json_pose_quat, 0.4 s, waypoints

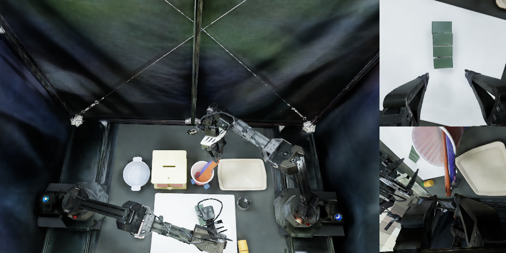R 180 -104 191, -62 -13 -77, 69 -56 -46, 26. L -74 -68 60, 41 13 -90, 31 -95 1, 61. Camera -185 16 1254, 43 0 -90, 3 -100 1
{"right": {"position": [0.180, -0.104, 0.191], "rotation": [0.100, -0.822, -0.460, 0.321], "gripper": 0.026}, "left": {"position": [-0.074, -0.068, 0.060], "rotation": [0.032, -0.963, -0.154, -0.220], "gripper": 0.061}}

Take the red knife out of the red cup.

{"right": {"position": [0.173, -0.101, 0.186], "rotation": [0.096, -0.820, -0.459, 0.328]}, "left": {"position": [-0.067, -0.061, 0.040], "rotation": [0.037, -0.962, -0.157, -0.222], "gripper": 0.055}}
